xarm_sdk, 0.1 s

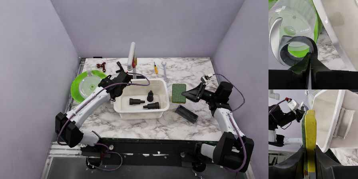R 282 -188 251, 41 91 -8, 23 -19 -95, 13. L 276 251 219, 56 33 -76, -41 -69 -60, 4. Camera -162 30 974, 53 8 -85, 10 -99 -3
right.set_servo_cartesian([282.0, -187.9, 251.4, -94.5, -16.7, -23.2])
right.set_gripper_position(120)
left.set_servo_cartesian([275.8, 250.8, 218.7, -141.8, -14.4, -41.8])
left.set_gripper_position(33)

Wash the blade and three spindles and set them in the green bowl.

right.set_servo_cartesian([282.0, -187.9, 251.4, -94.5, -16.8, -23.2])
right.set_gripper_position(0)
left.set_servo_cartesian([287.1, 279.6, 216.1, -140.7, -25.9, -33.5])
left.set_gripper_position(0)
